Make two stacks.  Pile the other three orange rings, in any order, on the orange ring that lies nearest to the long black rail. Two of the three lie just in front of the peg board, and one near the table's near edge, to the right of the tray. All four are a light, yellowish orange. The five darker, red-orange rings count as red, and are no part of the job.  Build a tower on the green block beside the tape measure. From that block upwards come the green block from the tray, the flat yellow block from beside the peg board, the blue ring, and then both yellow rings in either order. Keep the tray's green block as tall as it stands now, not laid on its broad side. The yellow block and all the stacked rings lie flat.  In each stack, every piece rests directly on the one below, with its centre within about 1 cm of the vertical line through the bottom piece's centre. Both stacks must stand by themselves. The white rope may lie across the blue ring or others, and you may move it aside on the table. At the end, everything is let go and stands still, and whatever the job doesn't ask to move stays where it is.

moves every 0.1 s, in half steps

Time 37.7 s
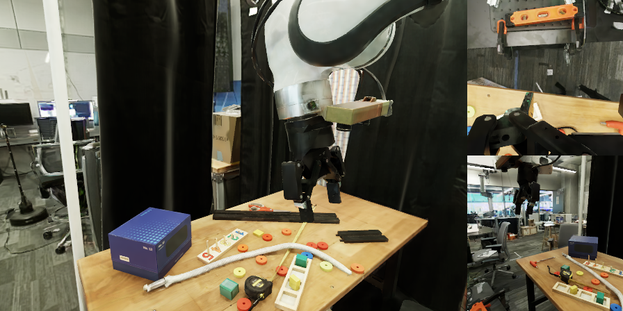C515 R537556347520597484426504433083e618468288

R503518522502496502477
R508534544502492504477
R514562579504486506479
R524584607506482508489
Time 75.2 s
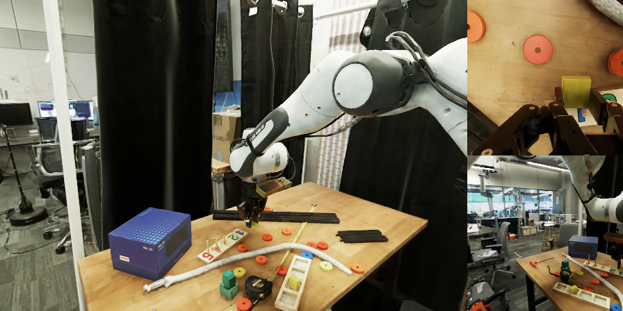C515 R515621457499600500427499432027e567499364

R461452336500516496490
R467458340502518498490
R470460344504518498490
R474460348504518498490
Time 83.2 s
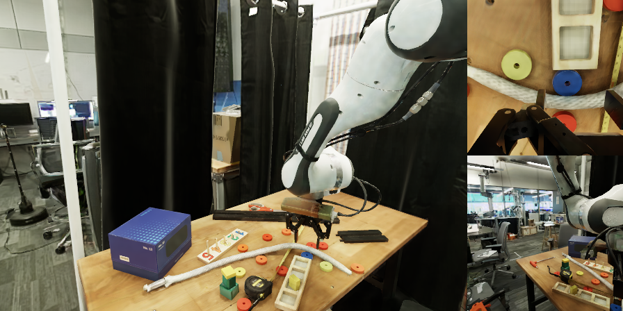C515 R556623429501600500413501549060e578478346

hold
hold
hold
hold
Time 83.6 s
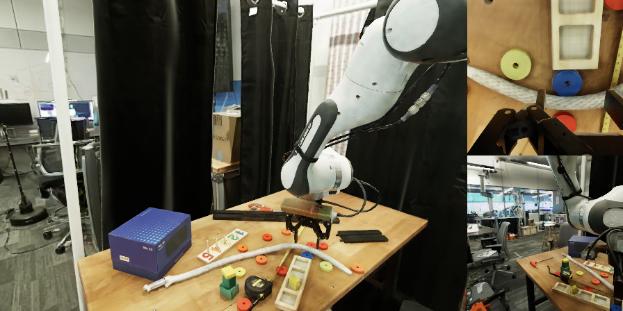C515 R556624429501600500413501549060e578478347

hold
hold
hold
hold
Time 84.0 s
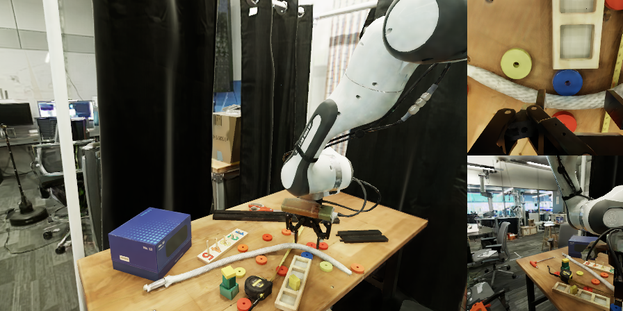C515 R557624429501600500412501548060e578478347

hold
hold
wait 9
R502520496498496500489
R502538496498494500489
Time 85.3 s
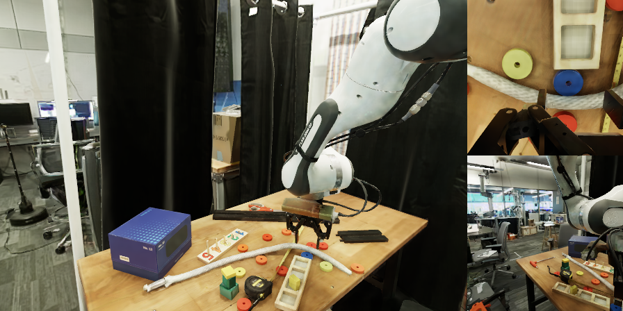C515 R557624429501600500412501548058e578478347

R502552498500494500491
R500564504
R498560506
R496552508
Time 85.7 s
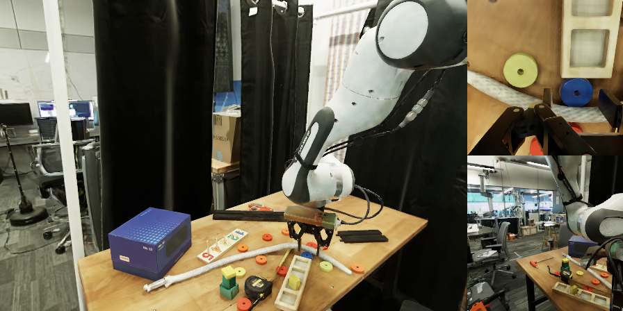C515 R558629427501600500411501546049e577480349

R493536510
R491524512
R491516514
R491514514
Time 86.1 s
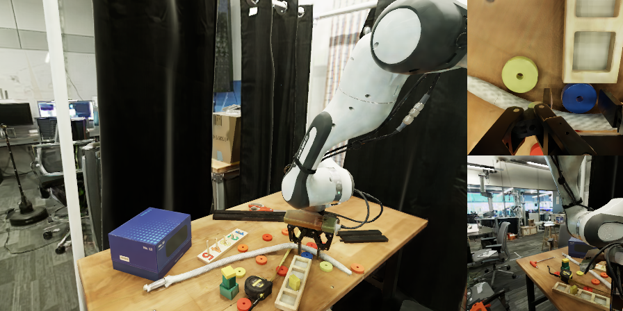C515 R558632427501600500411501546049e576482351

R493514514
R495512512
R496508508500498500460
R498504504500498500460
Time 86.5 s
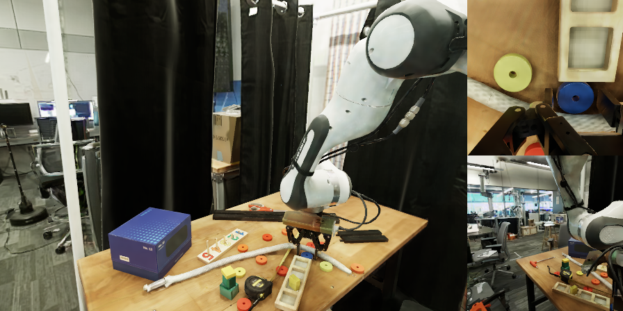C515 R557634429501600500411501545042e575483353

R498500500500500500460
R500498498500500500463
R500498498500500500465
R500498498500500500465
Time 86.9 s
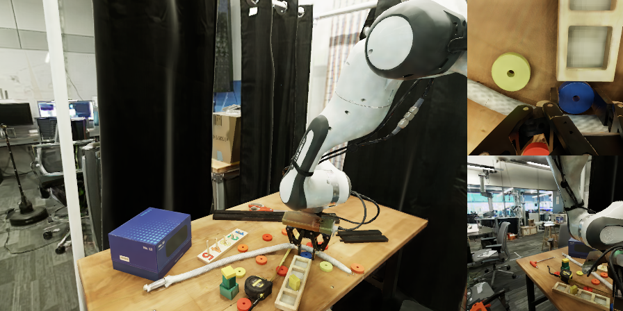C515 R557634429501600500411501545036e575484353

R500498498500500500465
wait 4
R502470494
R503442490
R471414472
R445394451
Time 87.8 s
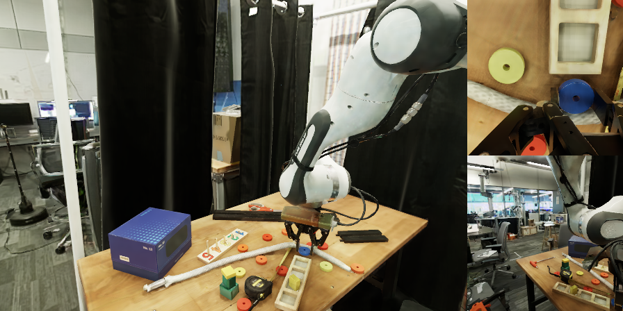C515 R554629430499600502411499545036e576481350

R412400429
R392414416
R389434408494502496490
R393448408494502494490
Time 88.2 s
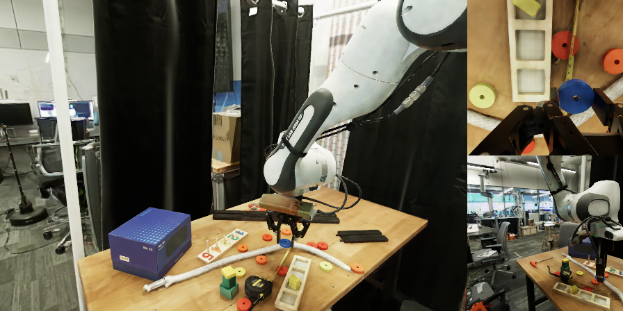C515 R535617421498600501410497544036e576475340

R395454410496504494490
R395454412496504494490
R392452416498504494490
R390450420498504492490
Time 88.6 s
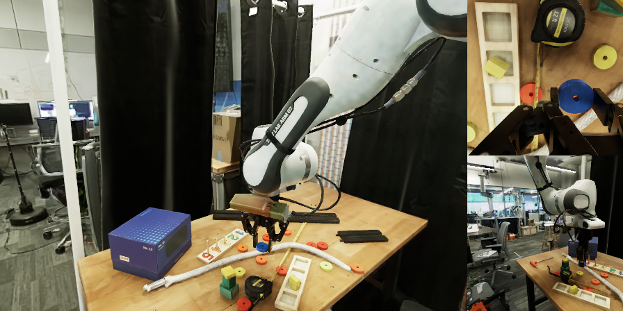C515 R516611408497600501410497544036e575474334

R392450426498504492490
R392452428498504492490
R411458441498504492490
R428466454498504492490
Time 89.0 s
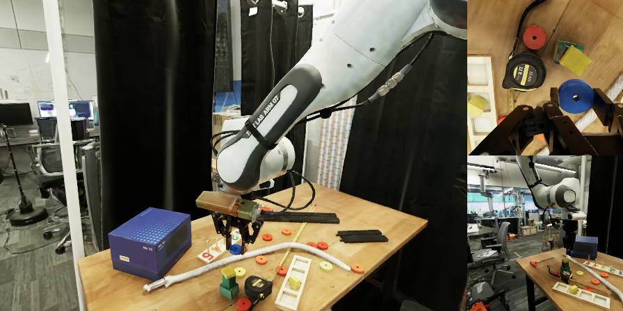C515 R498605397496600500410497544036e572473330

R465478476501504490490
R490488491501504490490
R508496500501504490490
R512500503501502490490
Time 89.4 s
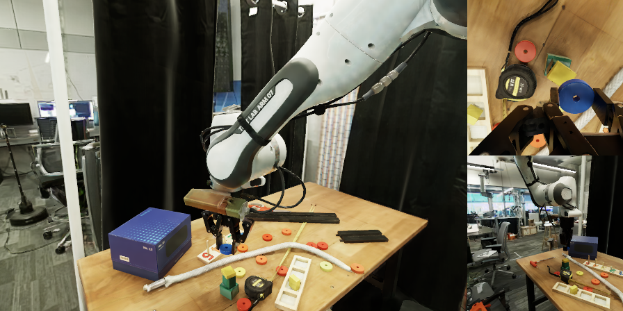C515 R493603394496600500410497544036e571473329

R512500503501502490490
R512500503501502490490
R510500503500502492490
R506502504
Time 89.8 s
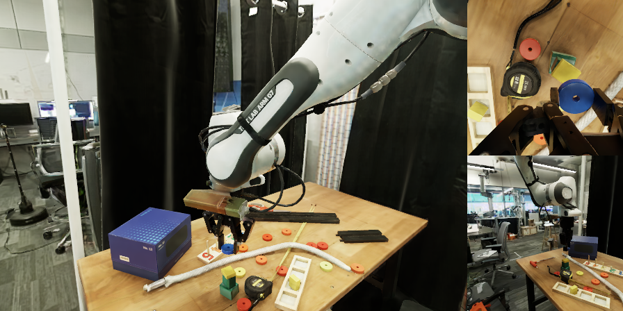C515 R495603394500600500410500545036e571473329

R502502502
hold
hold
hold
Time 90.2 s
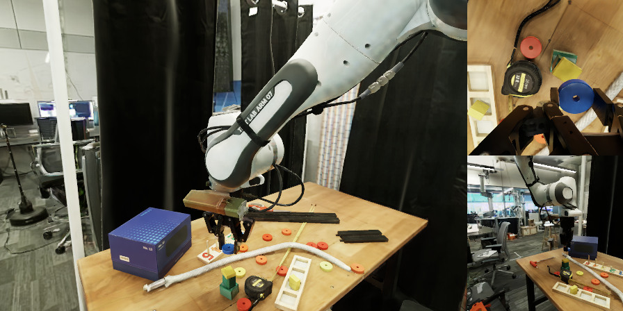C515 R495603395501600500411501545036e571474329

hold
hold
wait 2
R500522494
R499544488
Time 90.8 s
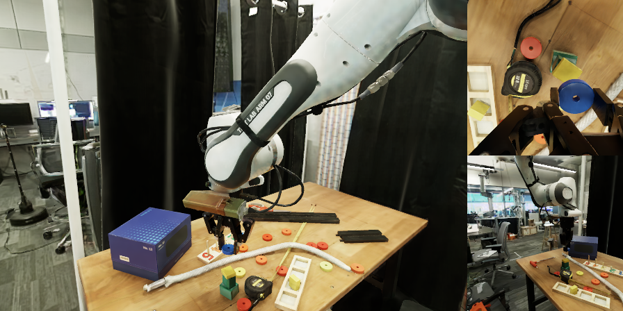C515 R495603394501600500411501545036e571474329

R497564488
R494574492
R492566496
R492552496502502506490
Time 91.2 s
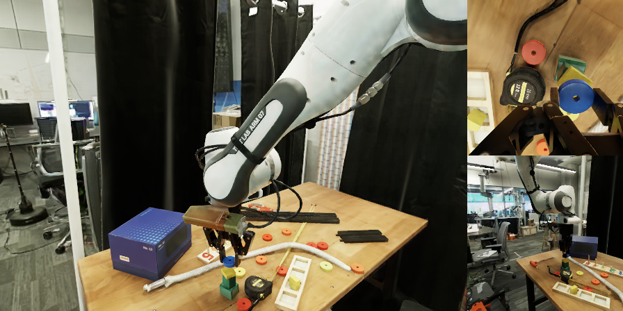C515 R496613393504600499410504544036e566477331

R492530496502502508490
R490514495502502508490
R490506493502502508490
R490502493500502508490
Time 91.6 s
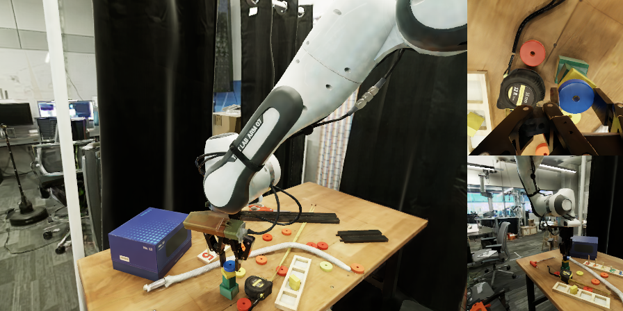C515 R496615394504600500410504544036e564478332

R490502493500502508490
R490502493500502508490
R492504492500502508490
R498504494
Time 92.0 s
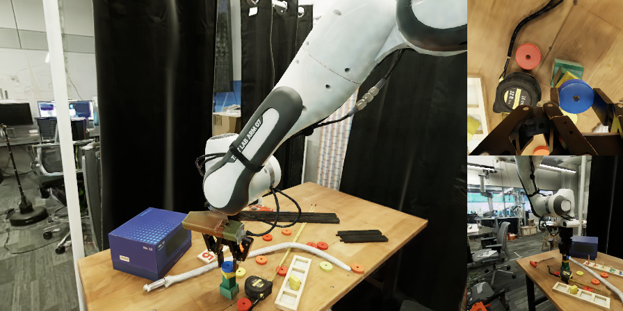C515 R494615393502600500411502545036e564478332

R502500496500500504525
R504496498500500502525
R504492500500498500525
R502490500500498500518
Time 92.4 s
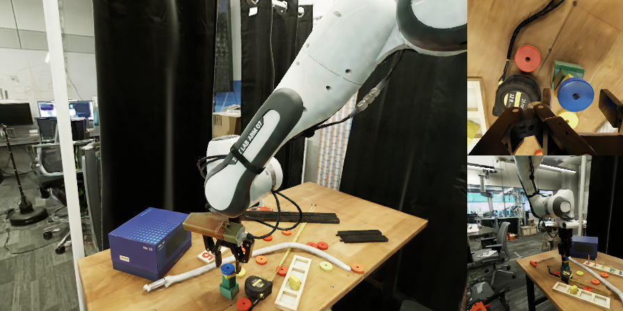C515 R494616393501600500411500546054e565478332

R506462498500496500510
R510434499500492500500
R526442533498484500500
R546462569498476496500
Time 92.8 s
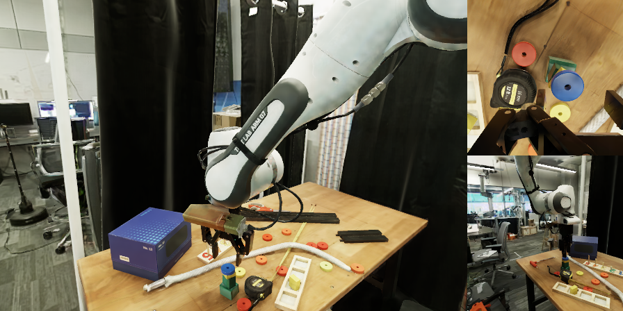C515 R494611395498600501410498543060e567476332

R555516595498470494500
R554562607496468494500
R533586584496472494500
R511598561498478496500
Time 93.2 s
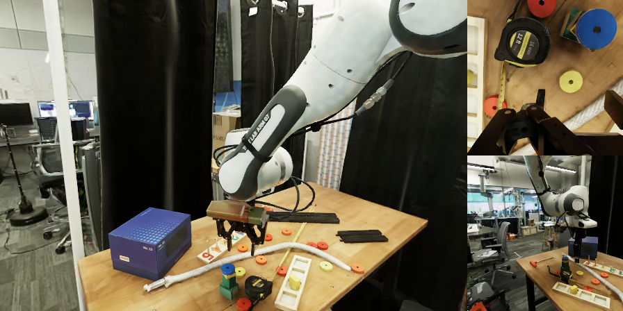C515 R504616408499600500405499531060e567479337

R490574534498486498500
R481544517500490498500
R479518513500492500500
R483502511
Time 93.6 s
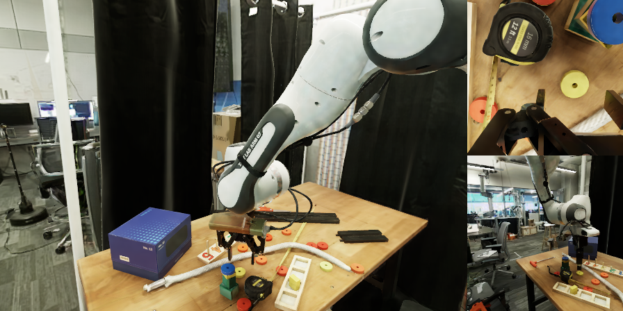C515 R503624410500600500404500527060e563483342

R487498511
R491500512
R493502510
R498504506
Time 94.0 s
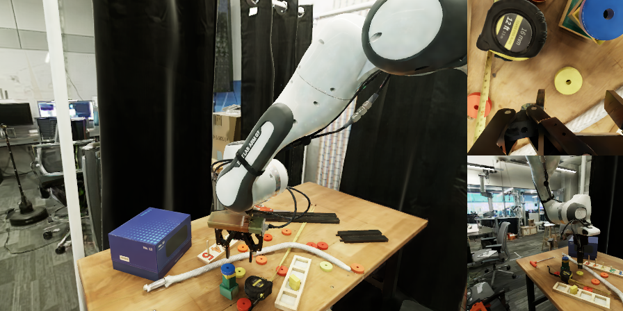C515 R502623411499600501403499525060e562483342

R500504502
R502504500
hold
R502498498
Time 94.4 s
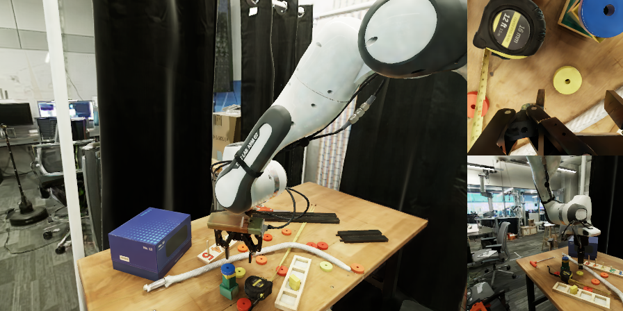C515 R502624412500600501403499525060e562484342

R504498496
R502496496
R502496496
R502496498
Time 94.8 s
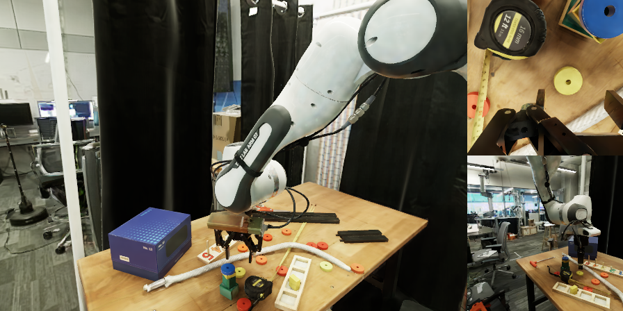C515 R502624411500600500403500525060e562484342

R502496498
hold
hold
hold
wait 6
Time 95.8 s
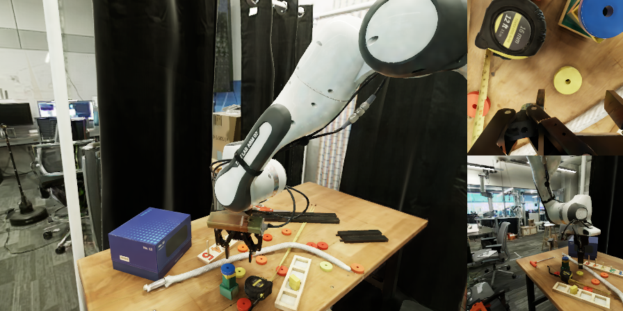C515 R502623411500600500403500525060e562484342

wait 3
R502522498
R502542496
R502556498
R496566504
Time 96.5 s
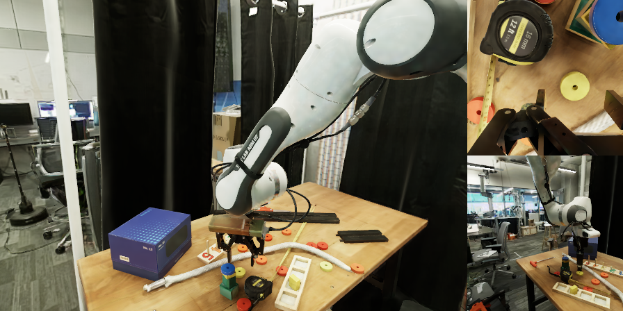C515 R503626410501600498403502526060e561485343

R492562508
R487552511
R483538511
R481524513
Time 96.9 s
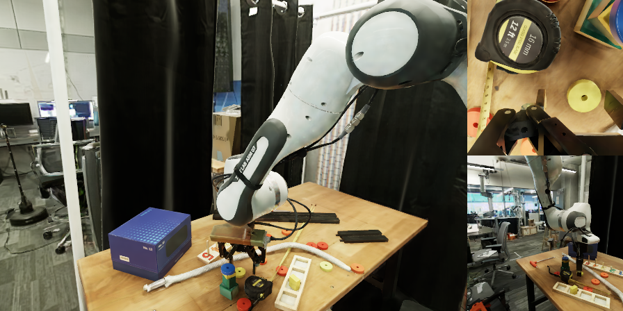C515 R505632409502600498403503526060e559487344

R479516513
R479514513
R479514513
R481514513
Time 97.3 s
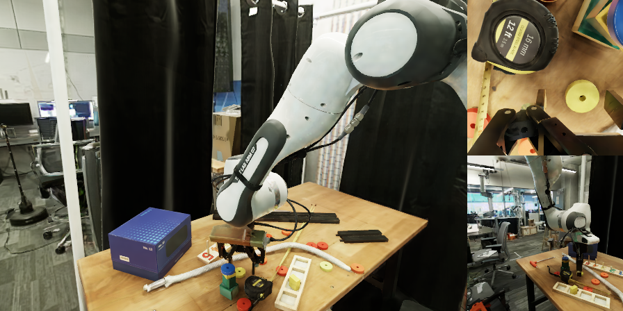C515 R504632410501600499403502526060e559488345

R483514511502500502460
R489512509502500502460
R494508508500500500460
R498504504500500500460
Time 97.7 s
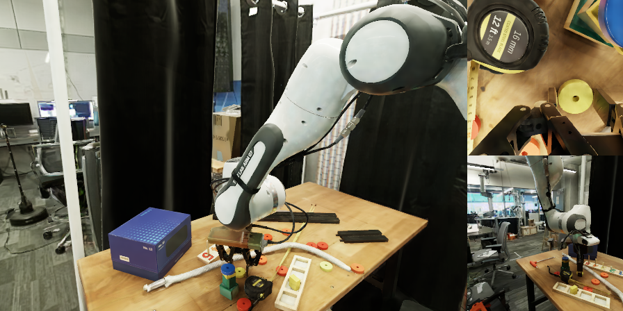C515 R502634411500600500403500526038e558489346

R500500502500500500461
R502500498500500500464
R502498498500500500465
R502498496500500500465
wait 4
R504476494
R509452490
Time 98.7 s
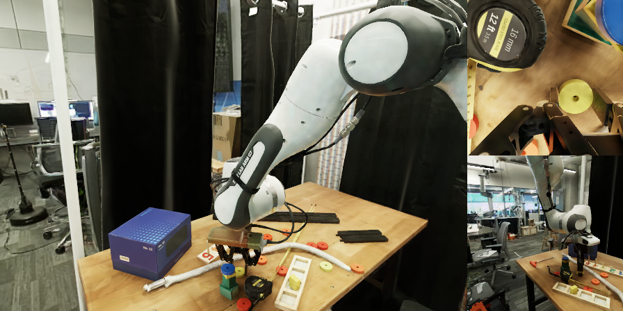C515 R502634412500600500403500526036e558489345

R503412484
R501380474
R497360454
R491356437
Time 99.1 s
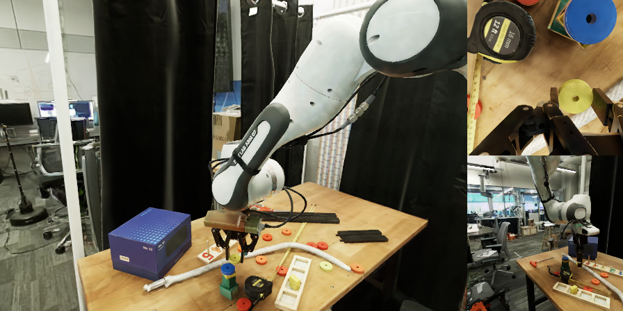C515 R498620410497600500403497525036e563483341

R490366421498502492490
R493378411500502492490
R498412420500502492490
R506438430500504492490
